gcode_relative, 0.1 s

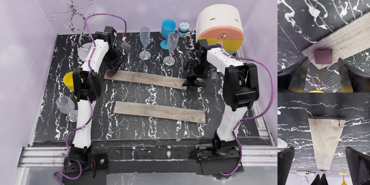R 379 -220 62, 8 13 -99, -97 23 -5, 91. L 490 166 47, 14 -17 -97, -75 -66 1, 54. Camera -174 47 962, 47 -1 -88, -8 -100 -3

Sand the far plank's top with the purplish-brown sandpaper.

T1 G91 G1 X0.0 Y0.0 Z0.0 A-0.3 B-0.1 C0.0 S91.0
T2 G91 G1 X0.4 Y0.0 Z-0.1 A0.0 B0.0 C0.0 S53.1
